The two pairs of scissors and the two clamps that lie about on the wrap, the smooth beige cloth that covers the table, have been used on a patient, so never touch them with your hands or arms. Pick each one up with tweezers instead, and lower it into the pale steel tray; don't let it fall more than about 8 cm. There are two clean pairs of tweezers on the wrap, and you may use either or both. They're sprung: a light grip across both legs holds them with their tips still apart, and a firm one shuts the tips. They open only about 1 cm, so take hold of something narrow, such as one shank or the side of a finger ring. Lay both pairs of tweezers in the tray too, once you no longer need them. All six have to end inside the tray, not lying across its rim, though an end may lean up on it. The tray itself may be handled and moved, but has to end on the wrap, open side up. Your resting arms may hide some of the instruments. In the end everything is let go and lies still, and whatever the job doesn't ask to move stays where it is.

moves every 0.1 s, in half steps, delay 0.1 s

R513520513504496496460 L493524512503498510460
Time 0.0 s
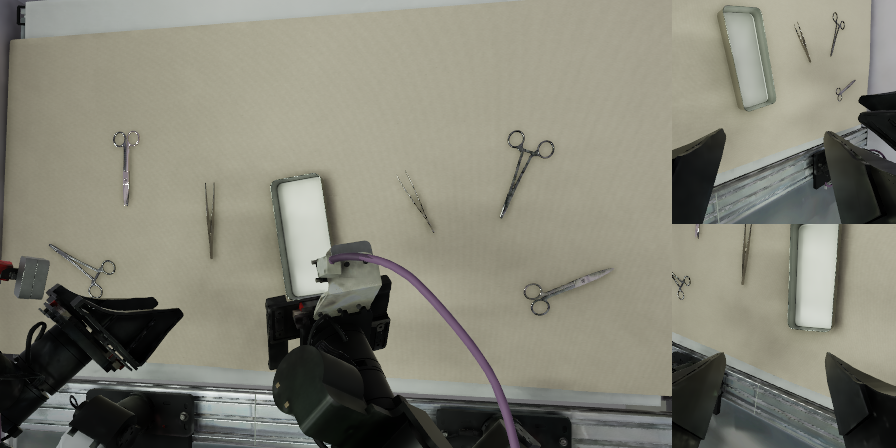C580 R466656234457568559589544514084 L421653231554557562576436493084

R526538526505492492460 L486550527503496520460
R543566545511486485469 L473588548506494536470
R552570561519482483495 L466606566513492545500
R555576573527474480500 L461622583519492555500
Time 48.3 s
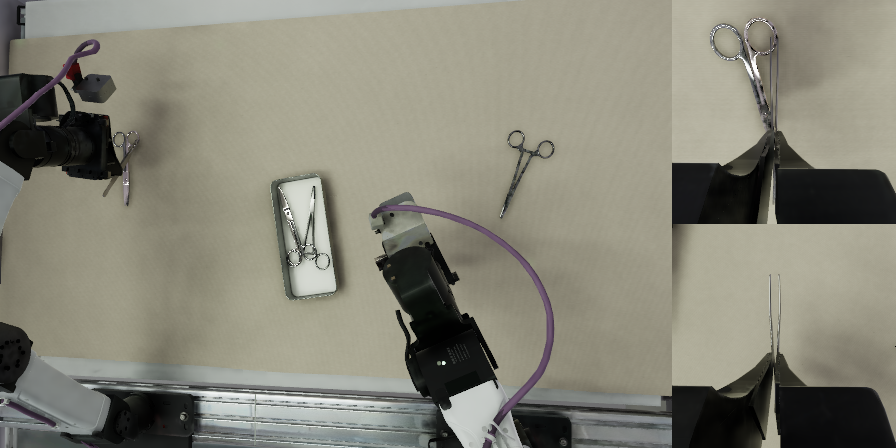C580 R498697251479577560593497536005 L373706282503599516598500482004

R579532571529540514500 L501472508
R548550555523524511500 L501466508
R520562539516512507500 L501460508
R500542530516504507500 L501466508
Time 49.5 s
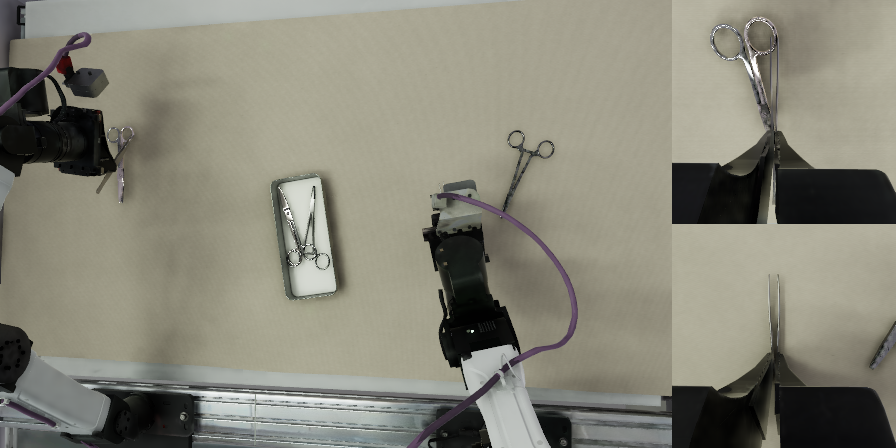C580 R510713260489567574599499515005 L373702283503599516598500482004

L500494502
L500496502
L500496502
hold
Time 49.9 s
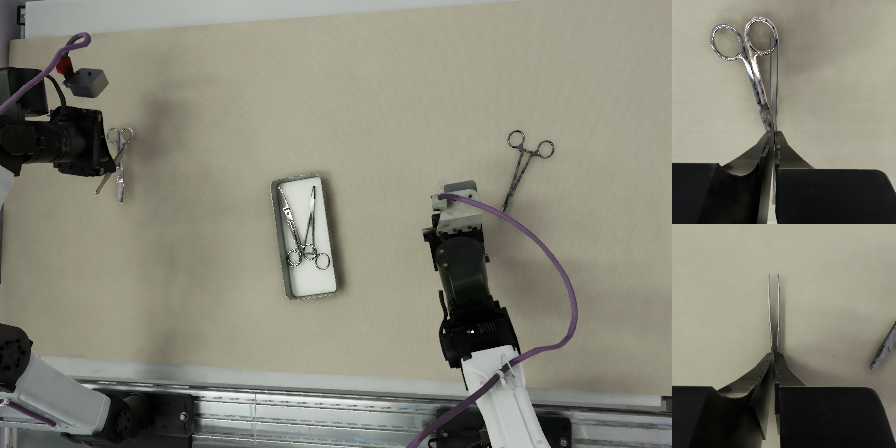C580 R510713261489566574599500515005 L373701283503599516598500482004

hold
hold
hold
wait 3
R500502498498500500521 L502468502
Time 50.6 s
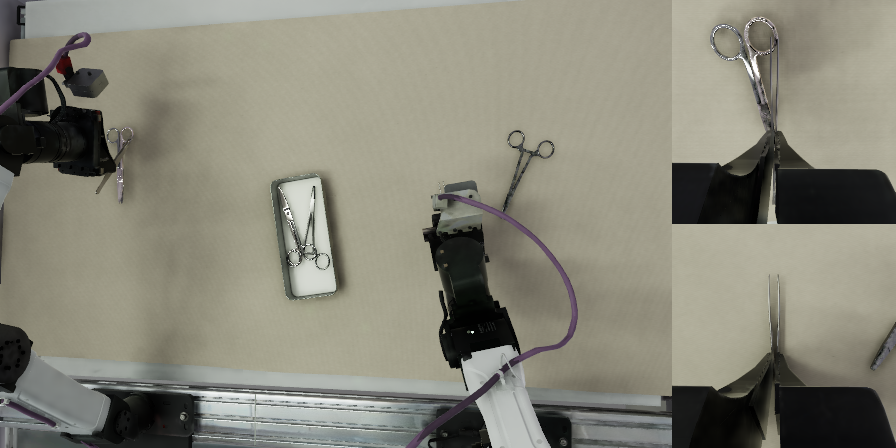C580 R510713261489566575599500515005 L373701283503599516598500482004

R500502496498500500521 L502438500
R502502504498500498515 L539424484504500500497
R503502510 L576426459506500500497
R501502510 L616456429504502500497
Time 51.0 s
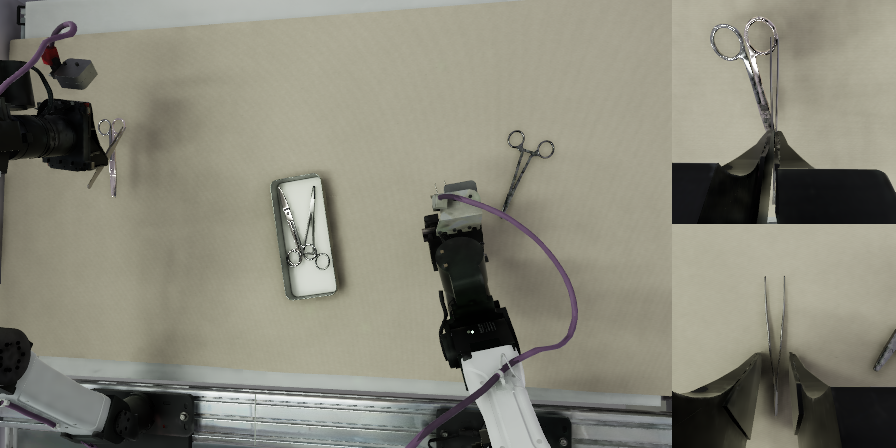C580 R509713261488566574599501515025 L375693284503598520598501482004

R501502510 L633482415504502500497
R502502506498500498483 L631506420506498500497
R502502504496500498483 L624518434512494501497
R502502504496500498488 L621520444516492501497
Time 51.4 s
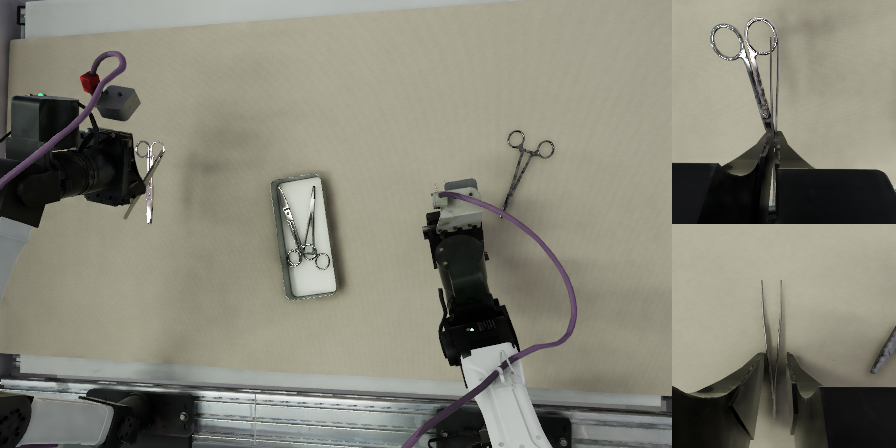C580 R510713262490565575599500514014 L398687270507597523597499476004

R494502500 L621516450518490501497
R494502500 L623514454520490501497
R494502498 L623514454520488501497
R496502498 L621516452520488501497
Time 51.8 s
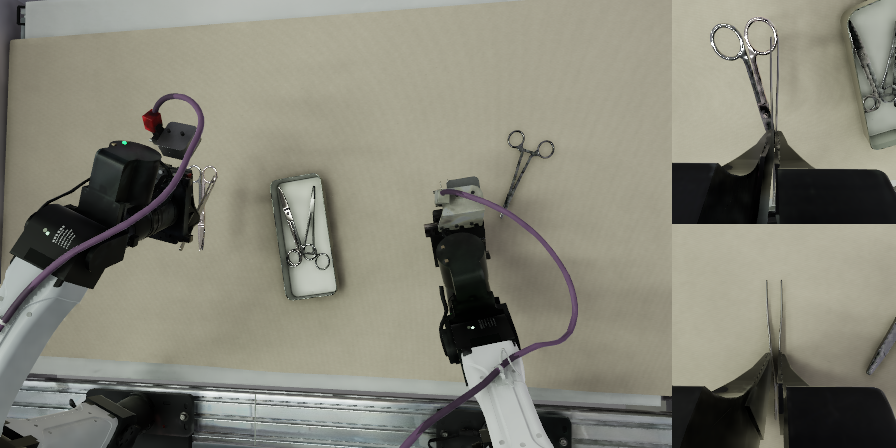C580 R511713262490566575599500513008 L420687259509595529596499473004

L619516452520486501497
L610516459520486501497
L600516464520486503497
L575518479516486503497
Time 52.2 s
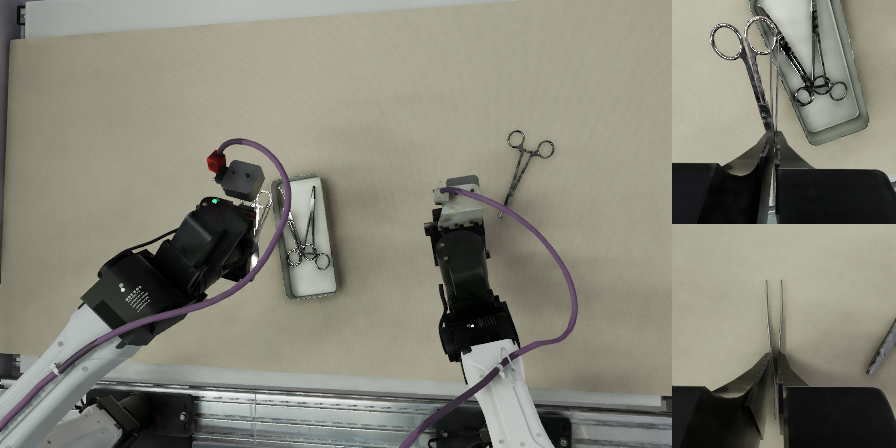C580 R511713262490566574599500513008 L442687248512593536596499471004

L560518492514486505497
L533520512512486505497
L513520523510486505497
L498520526508488507497
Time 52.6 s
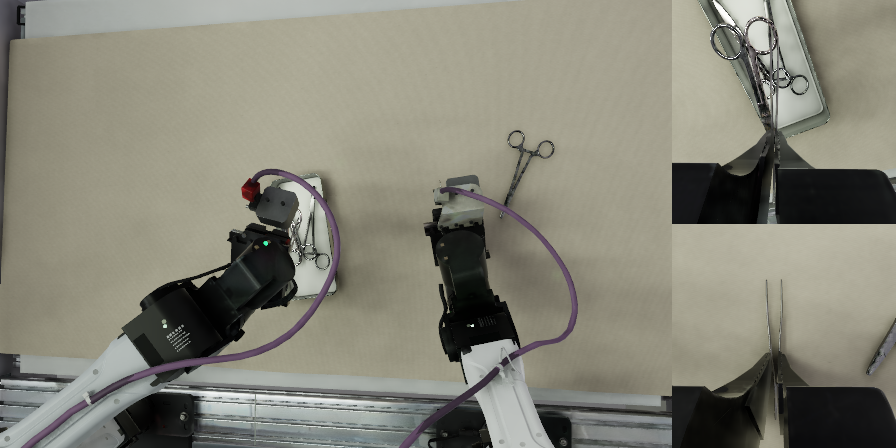C580 R511713262490567574599500513008 L452687242513591540596498473004

L496520526506490508497
L496520524506492508497
L498520524506494508497
L499518520504496506497
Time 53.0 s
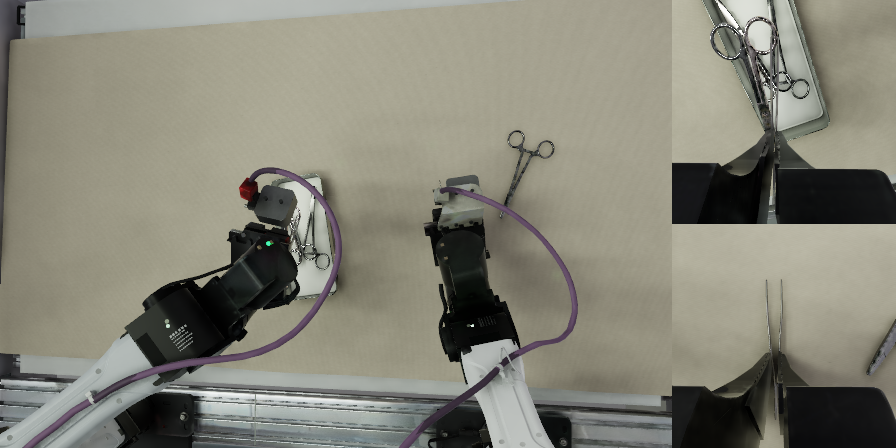C580 R511713262490567574599500513008 L452688243511591541597500476004

L499510514504498504497
L501500510
L500494506
L500496502
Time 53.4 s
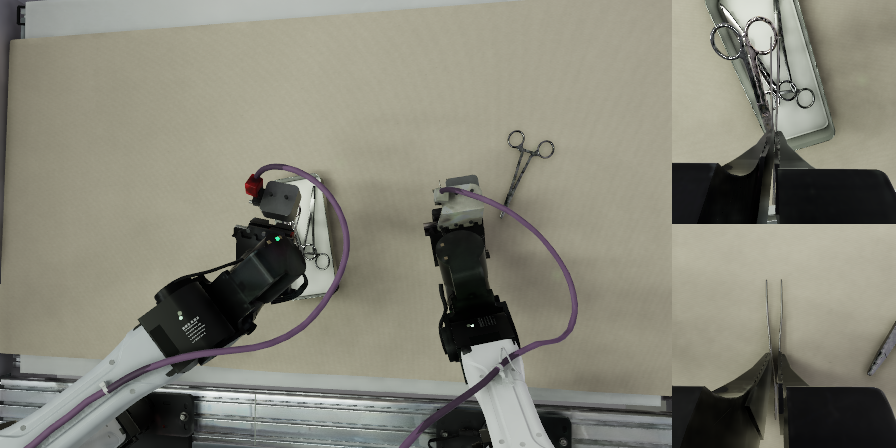C580 R510713262490567574599500513008 L452690245508590543597502477004

hold
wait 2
R500480500 L504514502
R500460500 L508526505498498500497
R512432501 L512542507
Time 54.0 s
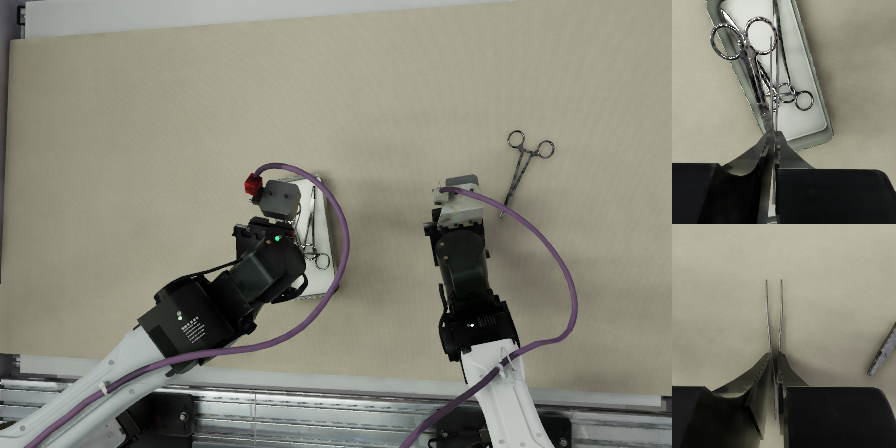C580 R510713262489568573599500514008 L452690245508590544597502477004

R528402506 L510554505
R546392525494516498500 L506560502
R561396538480532497500 L500564496
R567422538462542496500 L494564492
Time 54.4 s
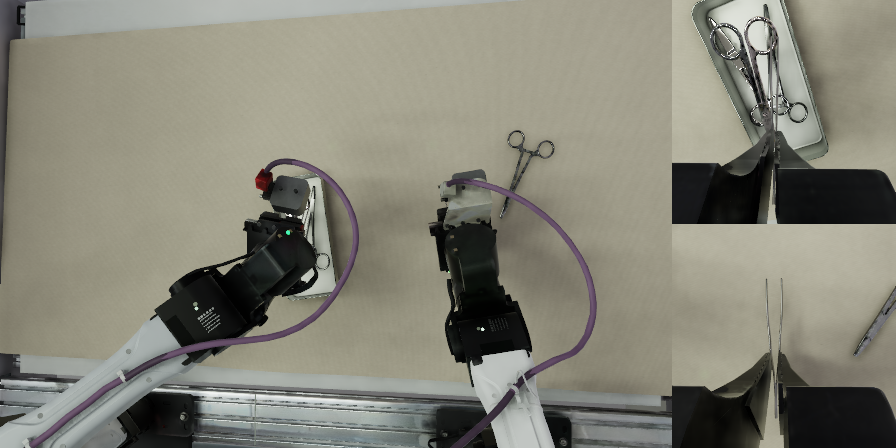C580 R513704261489573567599503513008 L454694247509589544597501477004

R572454524448548497500 L494562492
R579482509438552496500 L496556492
R582486503435554494500 L496550492
R582486503445550493500 L494544492
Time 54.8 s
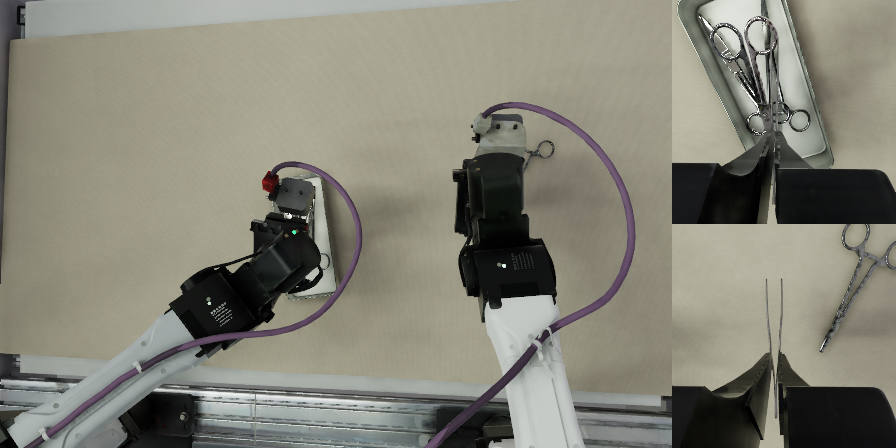C580 R520697269497588548600506495008 L454700247509589544597501477004

R582486503455544493500 L491540491
R568506494473530492500 L491534491496498504497
R552520493487520489500 L489532489496498504497
R534514494497512488500 L489530489496498504497
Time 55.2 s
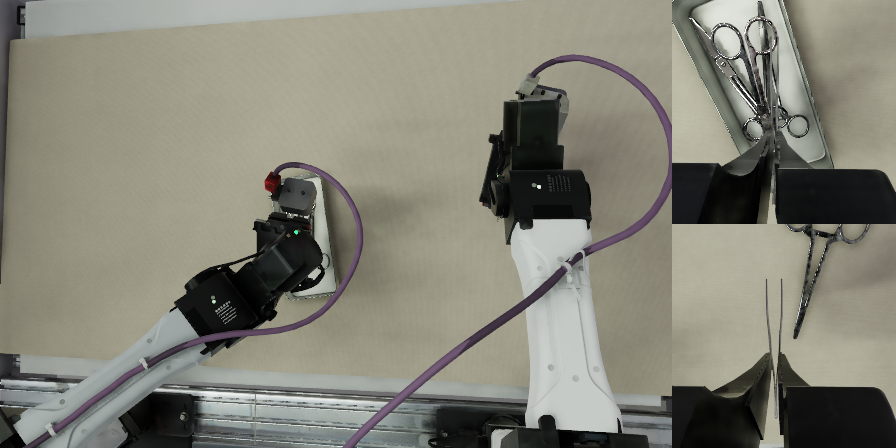C580 R530698271503597525597503476008 L455702248510589545597500478004

R524504502505508488500 L489528487494498506497
R523498509507508488500 L487526487494498506497
R521496511507508488500 L487526487494498506497
R521494513509508487500 L487524487494498506497
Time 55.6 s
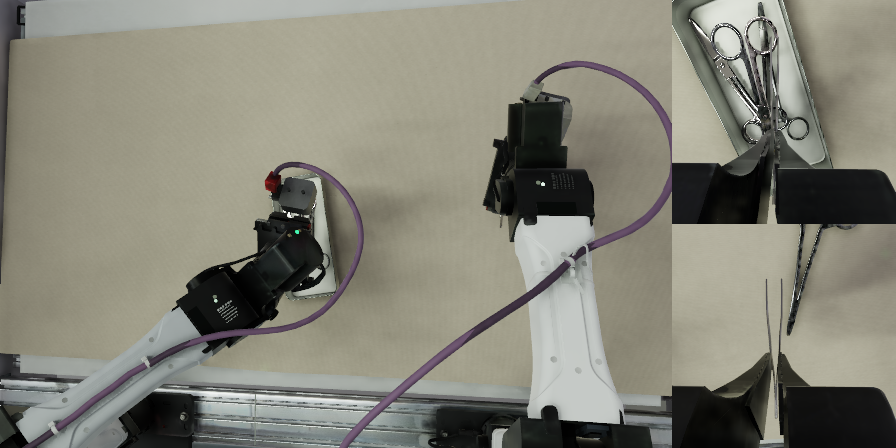C580 R531700269503597522597502475008 L455703248510589545598501478004

R521492513509508487500 L489520487494500504497
R519494513509506489500 L493512490
R515490513508504494500 L496504494
R509490511508502496500 L498500496
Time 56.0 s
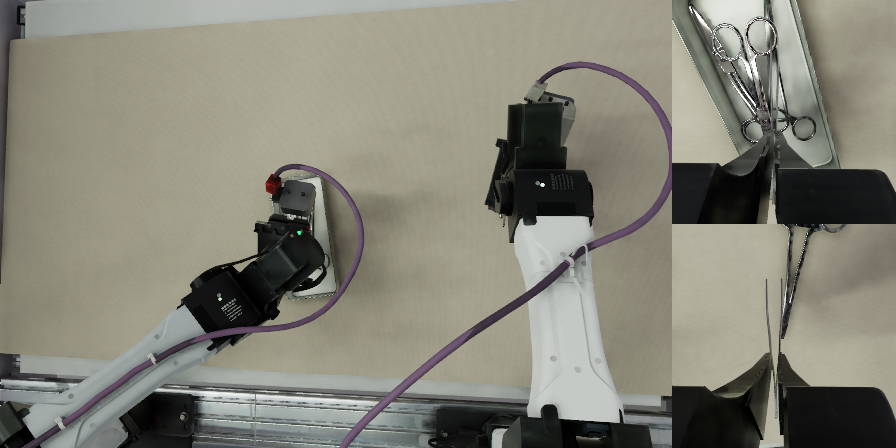C580 R532701269507597523596500473008 L454706247507590544598502479004

R504490508506500498500
R502490506
R500490502
R500492500
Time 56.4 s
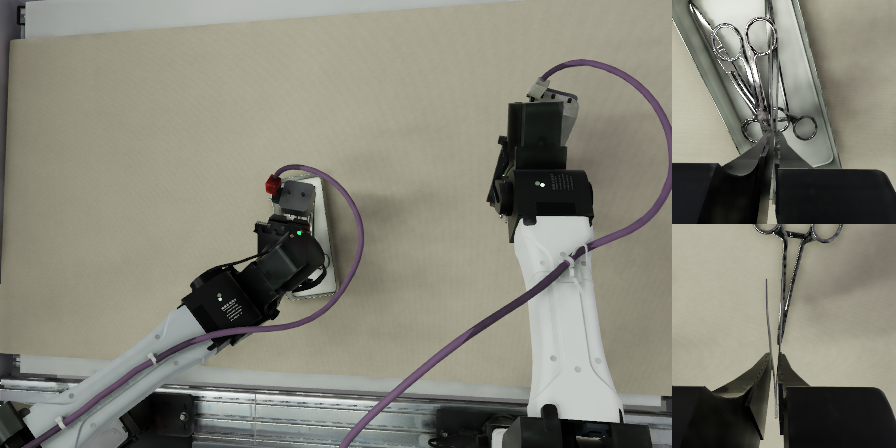C580 R533701271509596525596498472008 L453706247507590543598502479004

R500492500
R500492498
R500494498
R500496498
hold
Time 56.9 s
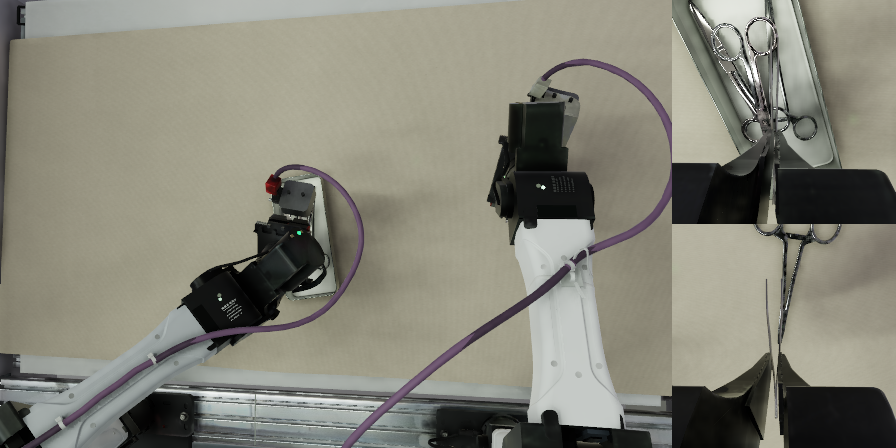C580 R533699271509596526596498472008 L453706247507590543598502479004

R500504498
R498504498
R498504498
R498504498
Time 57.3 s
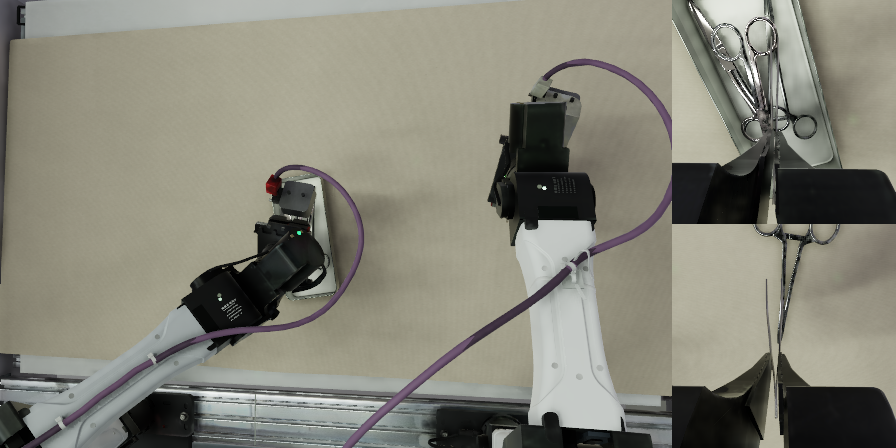C580 R533699271509596526596498472008 L453706246507590543598502479004

R498504498
R498504498
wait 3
R506514502498502500500 L502498500502500500519
R512524507 L502498500502500500519
R515532511498504500500 L500498502502500500517
R517542513 L498496504
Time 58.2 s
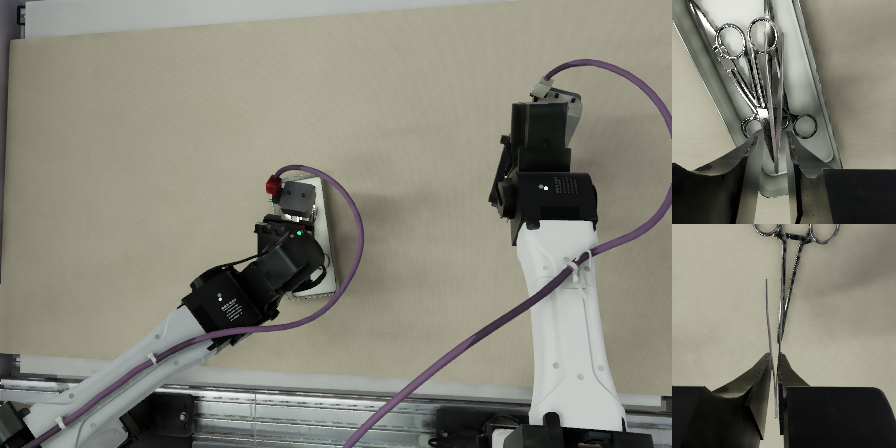C580 R534699271509596526596499472008 L453706246507590543598502479021

R511546513 L490474505502500500519
R507546510 L484452505502500500518
R503536510 L447440511504496500513
R503530510 L413432521508490498500
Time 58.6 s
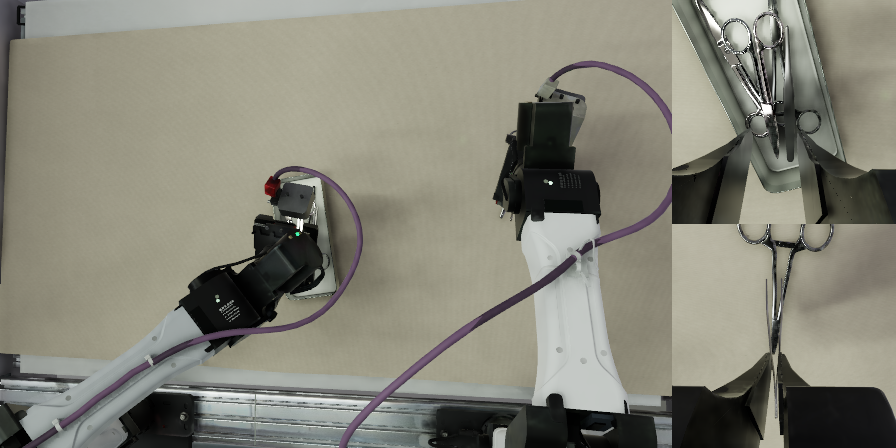C580 R535703271509596525596499471008 L452705245506591542598503478040

R503524510 L378436530510484495500
R502522508 L354450529510482499500
R502520506 L351462525508484499500
R502520506 L355466525508486499500
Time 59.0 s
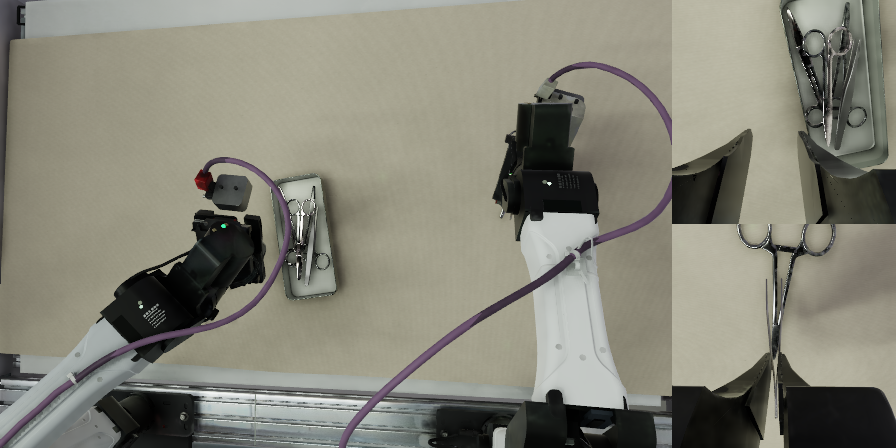C580 R536705272509596526596499471008 L433695249504588547599502488040

R502518504 L361468527510488499500
R500510502 L368466528512488499500
L385468527510492497500
L400472528510494497500
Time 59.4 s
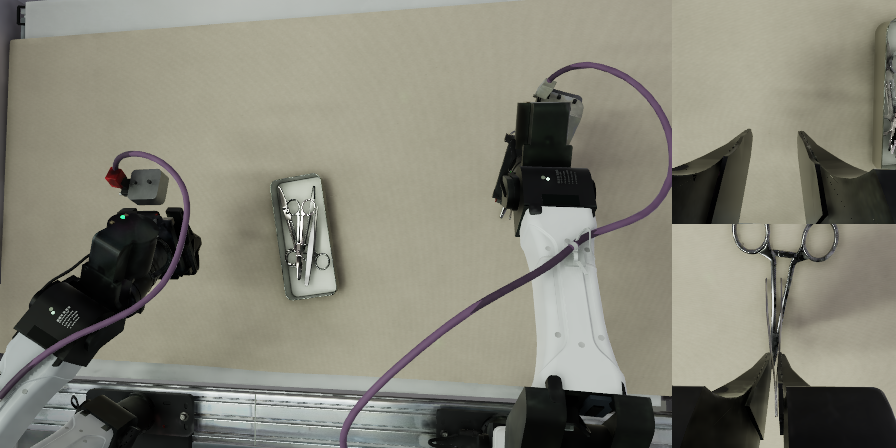C580 R536707272509596525596499471008 L409690252497586550600503499040

L426478527508498498500
L445486521508500498500
L475490518506504498500
L493494514506504496500
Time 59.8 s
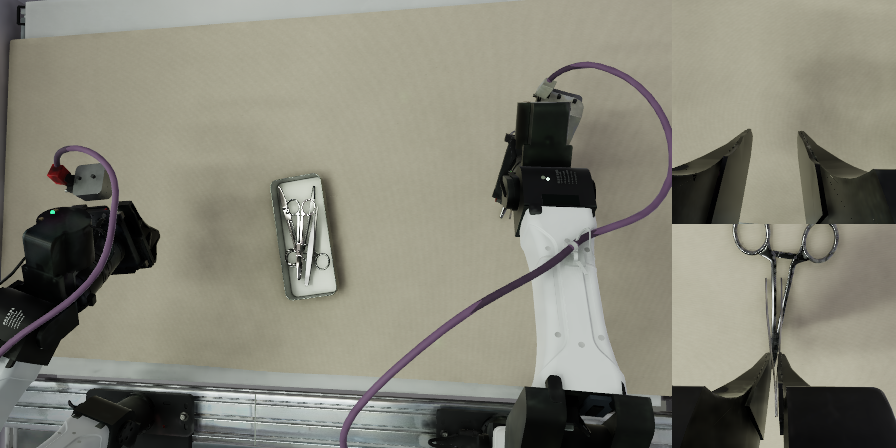C580 R536707272509596525596499471008 L395687255494585552600504504040

L503494516506504496500
L505496516506502496500
L503496516506502496500
L503496516506500496500
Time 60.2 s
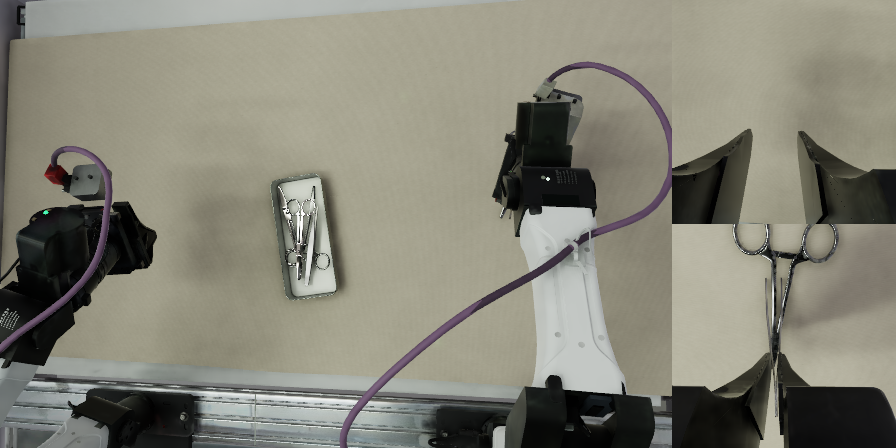C580 R536707272509596525596499471008 L395686255495585552600504503040

L503496514506500496500
L503498510
L502500506
hold
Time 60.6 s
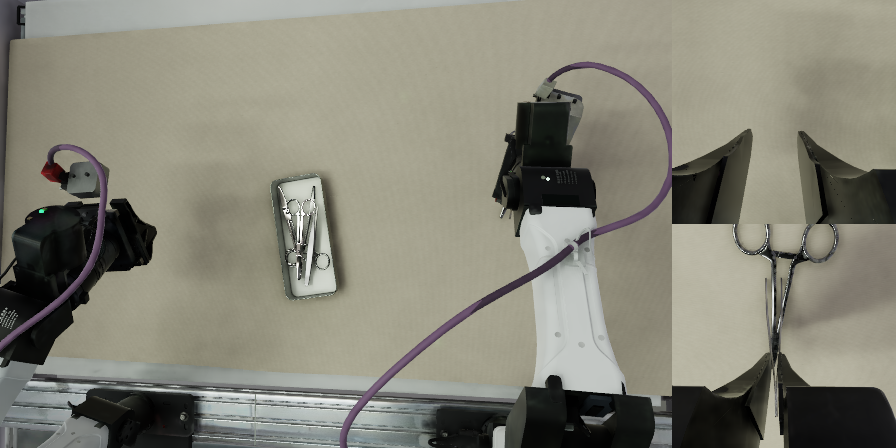C580 R536707272509596525596499471008 L395686256497584554600502502040

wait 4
R500502500
R500506500
R500508500
R500508500
R500510500500502500492
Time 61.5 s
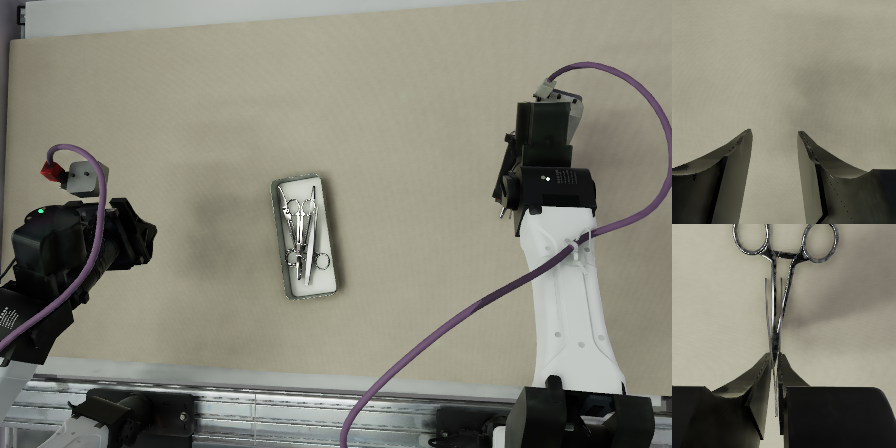C580 R536707272509596525596499471008 L395686256497584555600501502040

R500512500500502500492
R500510500500502500495
R500510500
R500510500
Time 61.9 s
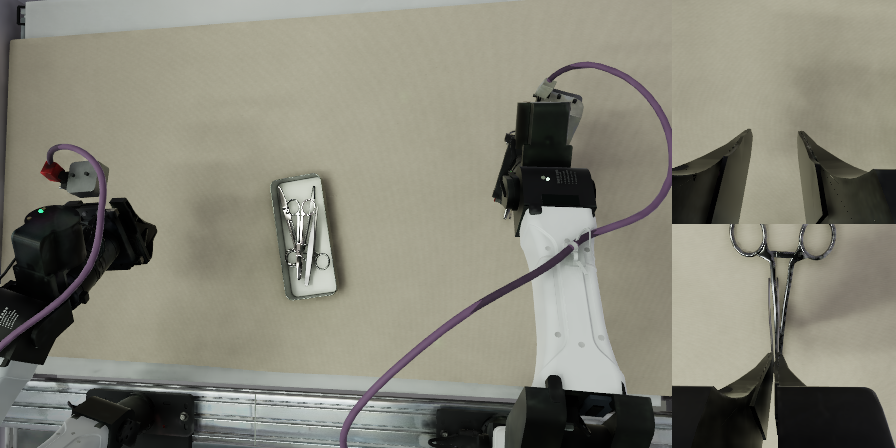C580 R536707272509596525596499471004 L395686256497584555600501502040

R500510500
R500504500
R500496498
R500486496
R500478496
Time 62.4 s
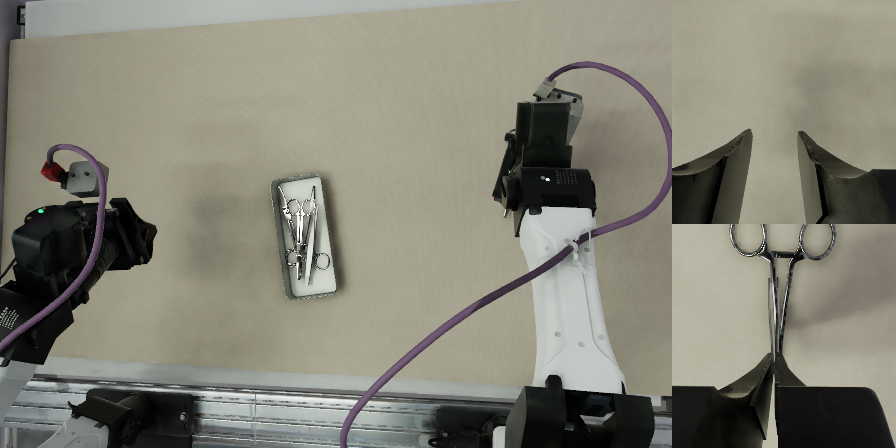C580 R536707273509596526596499471004 L395686256497584555600501502040

R500472496
R502466498
R502466500
R502468504
R500472506
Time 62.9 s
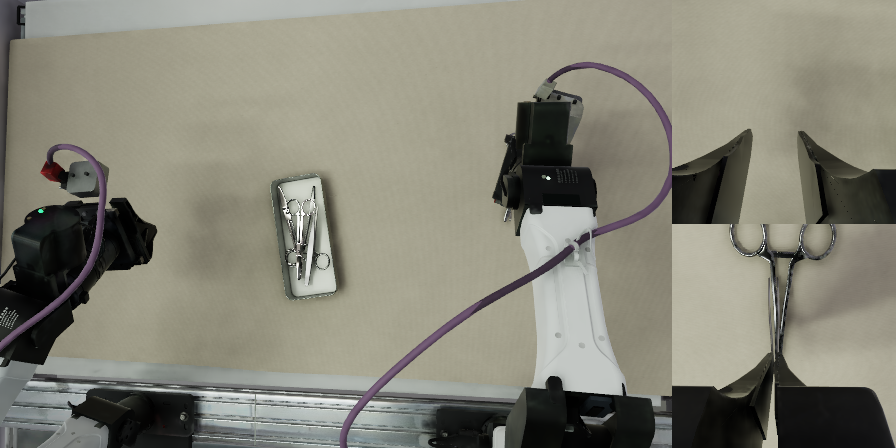C580 R536707272509597524596498471004 L395686256497584555600501502040

R501472508
R501472510
R501472510
R501474510
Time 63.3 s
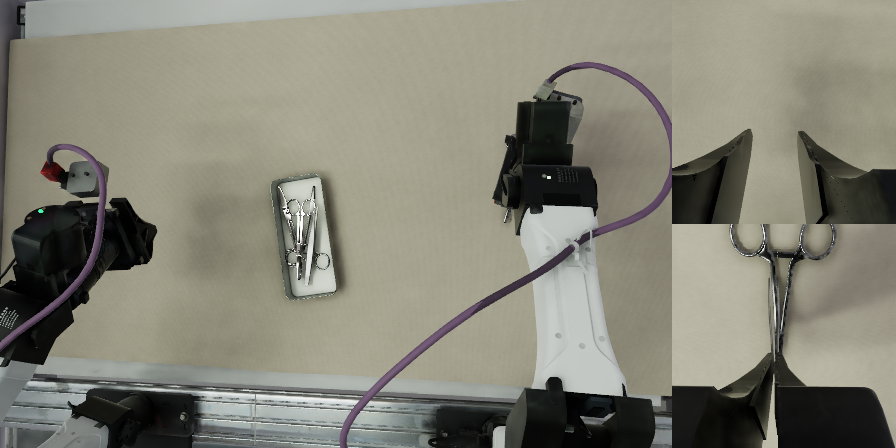C580 R536706271509597523596498471004 L395686256497584555600501502040

R500480506
R500486502
R500490502
R502494502
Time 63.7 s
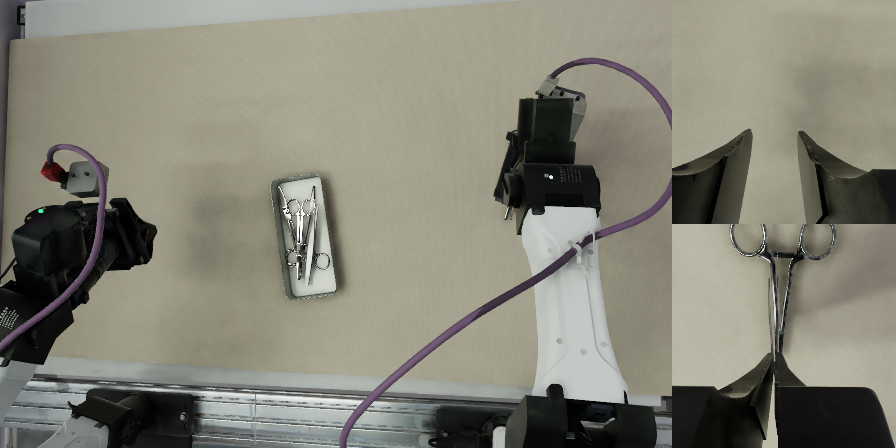C580 R536704272509597524595498470004 L395686256497584555600501502040

hold
hold
hold
R498476500
R496450500
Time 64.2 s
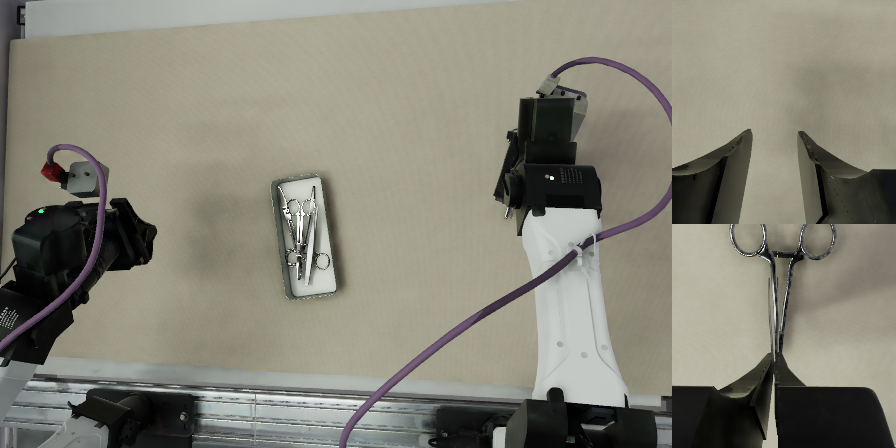C580 R536703272509596525595499470004 L395686256497584555600502502040

R461438490502492500496
R429440478504488500496
R391466461502478500496
R369490452500470500496
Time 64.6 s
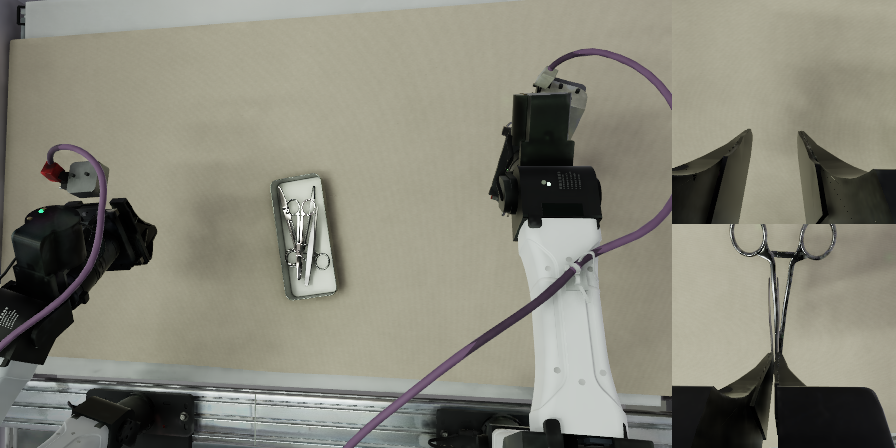C580 R531693273509595529596499473004 L395686256497584555600502502040

R370514446498470500496
R376528446498472498496
R381526453502472500496
R379520463506472500496
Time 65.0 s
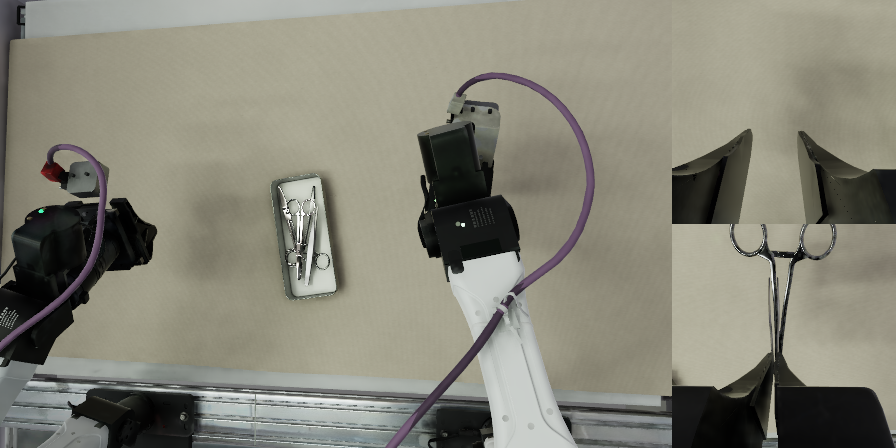C580 R509691265503595532600500491004 L395686256497584555600502502040

R380516467508472499496
R380514469510472499496
R380518469510472499496
R380518469508474499496
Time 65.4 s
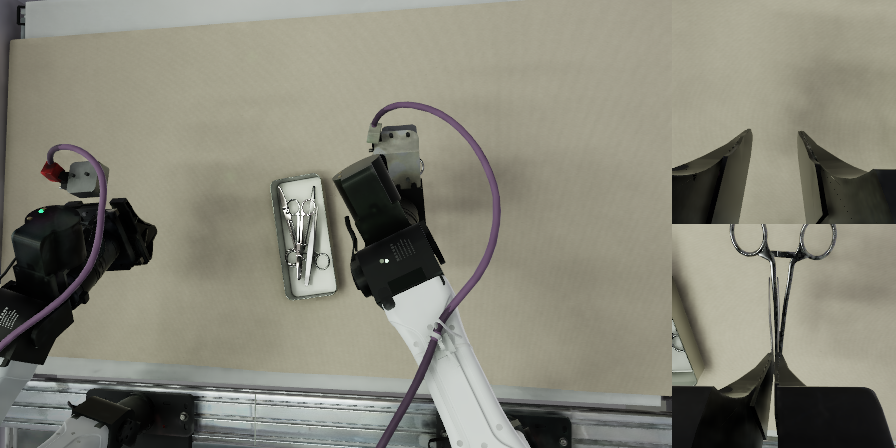C580 R489691260497593536600501508004 L395686256497584555600502502040

R380520471508474499496
R380522475508474498496
R385522485508476498496
R391526491508478498496
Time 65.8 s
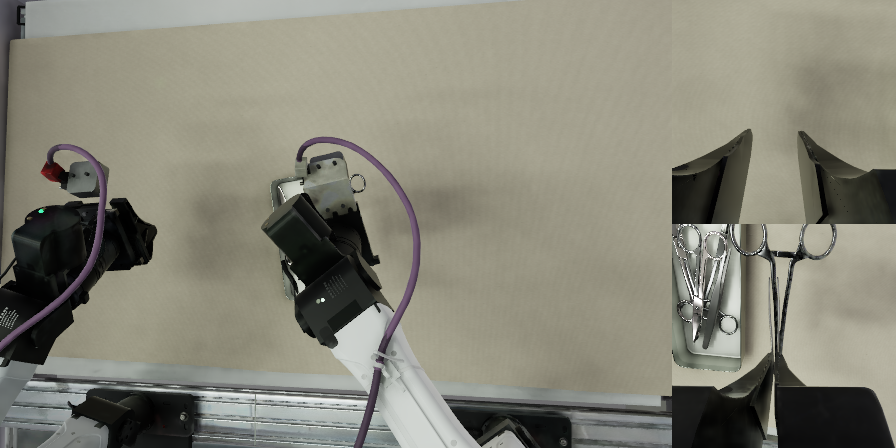C580 R473690254490592539597501522004 L395686256497584555600502502040

R413528493506482498496
R432528498504486498496
R458526505502492496496
R474526508
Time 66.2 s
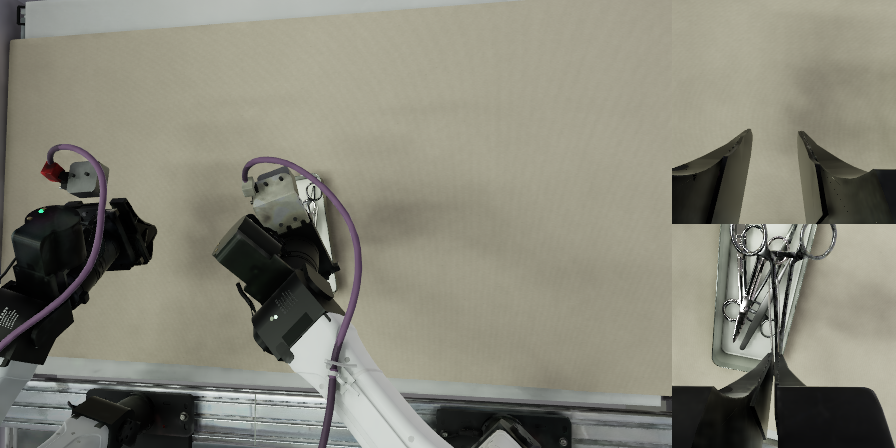C580 R458690250485590540594500534004 L395686256497584555600502502040

R487528509
R490528505
R488528505
R488528505
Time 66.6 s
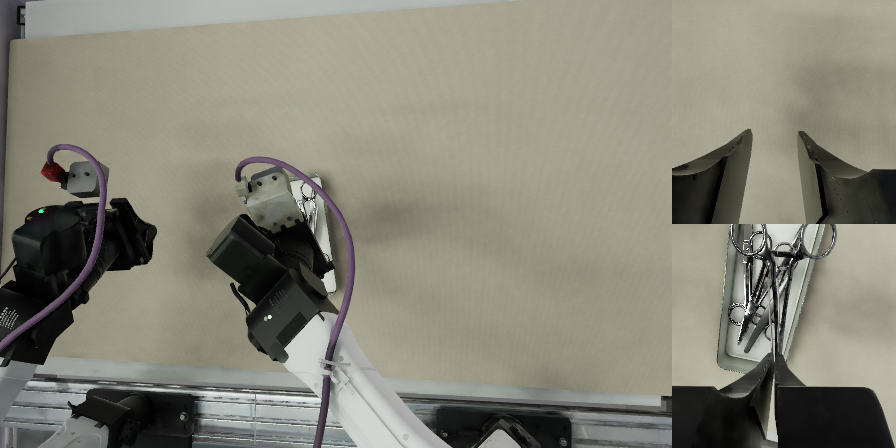C580 R456690251485590541594500534004 L395686256497584555600502502040

R490526505
R492516502
R496504502
hold
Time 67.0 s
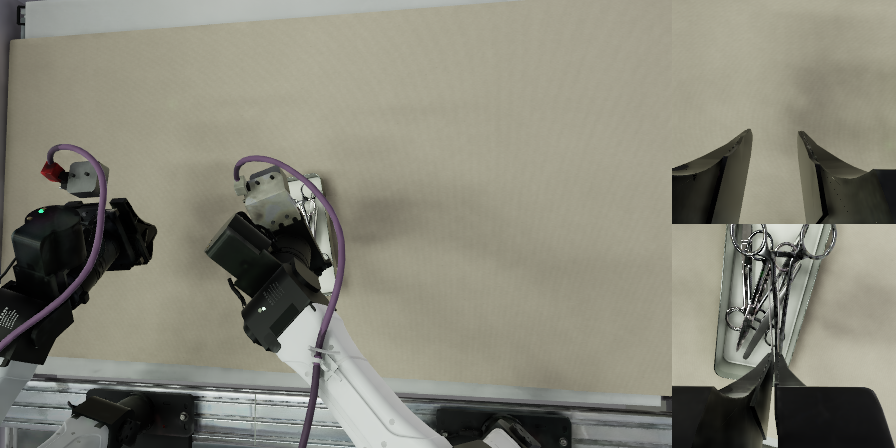C580 R455693251487591540594498535004 L395686256497584555600502502040

hold
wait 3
R494512504500502500496
R487524513500506500496
R487536513
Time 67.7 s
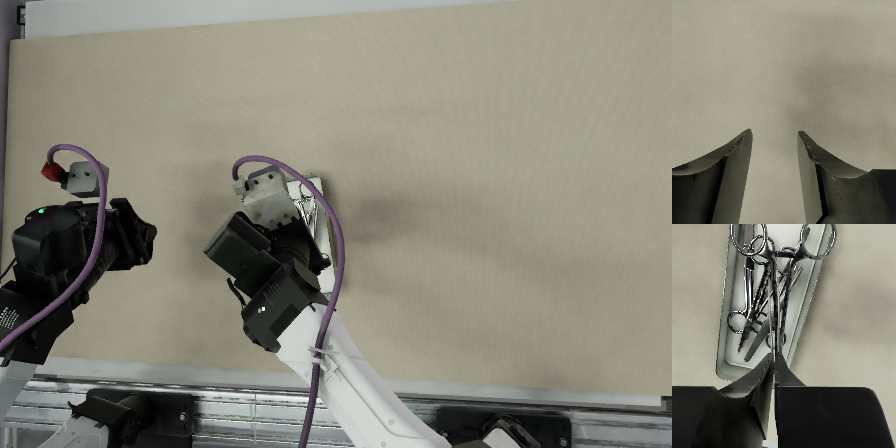C580 R455693252486590541594499535004 L395686256497584555600502502040

R489548511
R492544504
R498540502
R504540496
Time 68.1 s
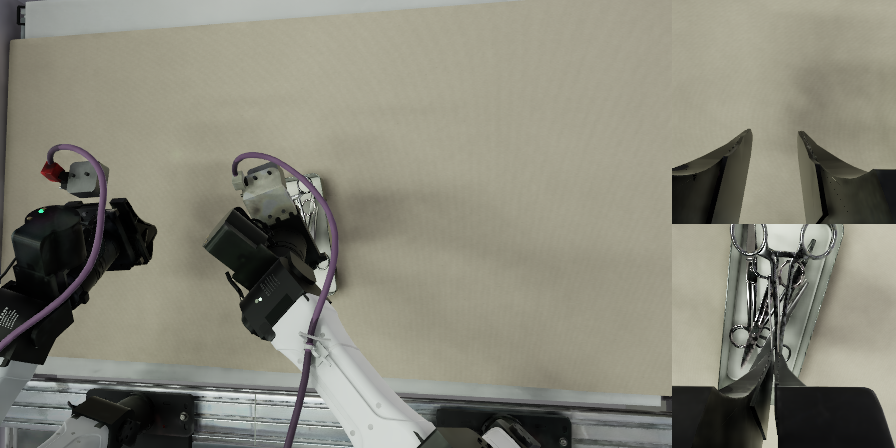C580 R453698254486590542594499533004 L395686256497584555600502502040

R506540494
R506534494
R506528494
R508524494
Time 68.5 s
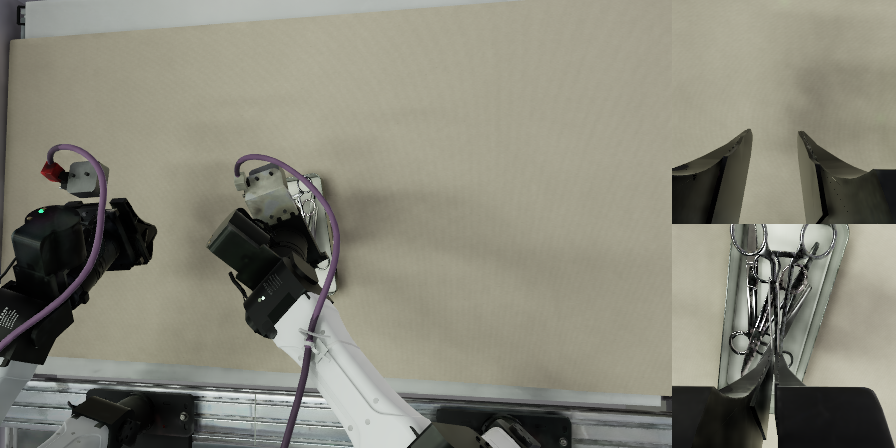C580 R452700254486589542594499533004 L395686256497584555600502502040

R509522491
R509520491
R508514494
R504506498
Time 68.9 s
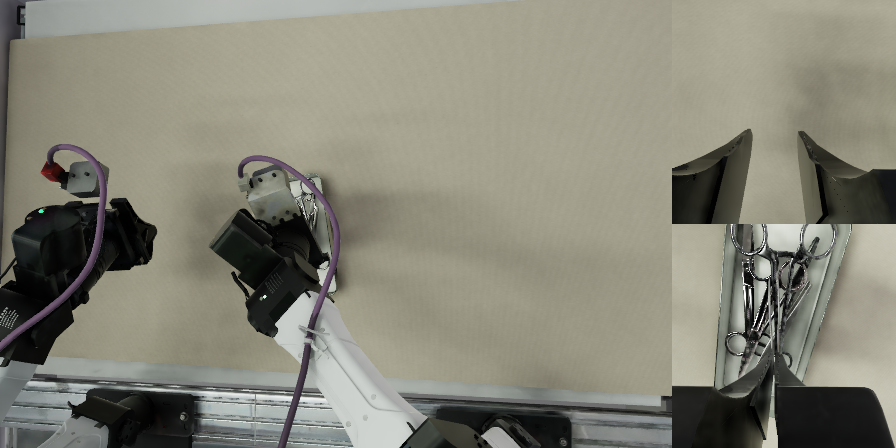C580 R453702254487590542594499533004 L395686256497584555600502502040

R504504498
R504504498
R504504498
R502502498
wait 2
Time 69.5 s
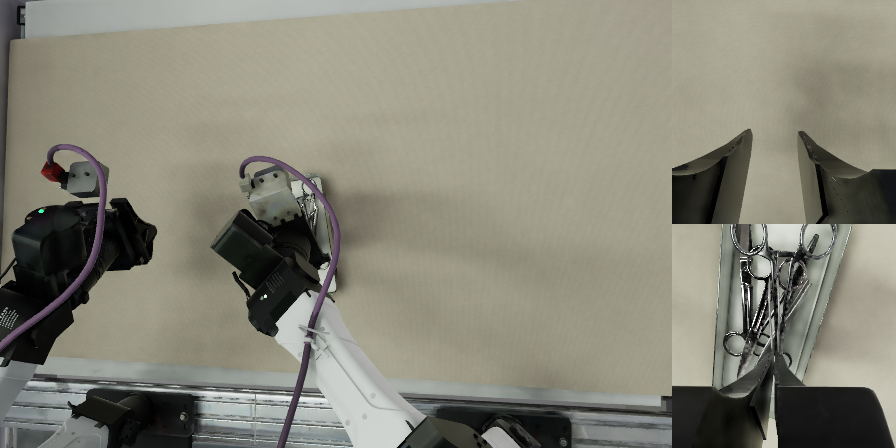C580 R453703253487590541595499532004 L395686256497584555600502502040

hold
hold
R502498500500500500518
R502498500500500500518
R502498500500500500516
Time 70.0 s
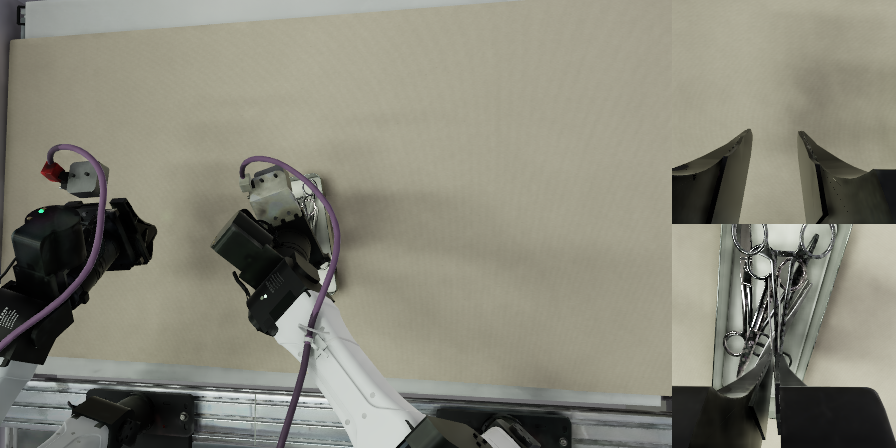C580 R453703253487590541595498532012 L395686256497584555600502502040

R500498500
R508480499500500500519
R516460499500500500519
R536436500508502503513
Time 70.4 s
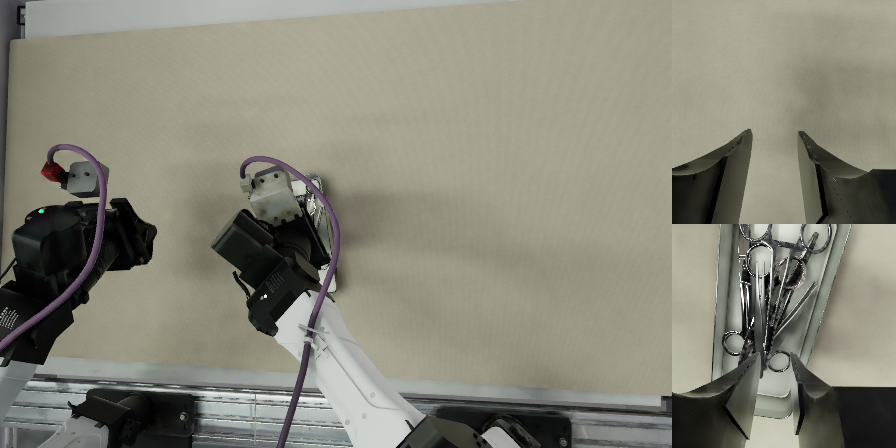C580 R454703253488591540595498532032 L395686256497584555600502502040

R552408503517506509500
R561390506525506512500
R567386510527508512500
R557406512525506508500
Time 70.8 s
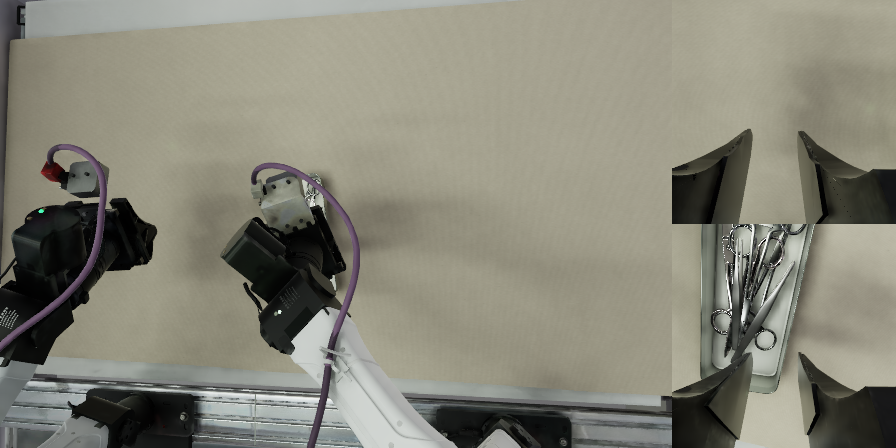C580 R460695251487589544595499530039 L395686256497584555600502502040

R549434509518504505500
R534464506512502501500
R524478504508500499500
R516480507508500499500
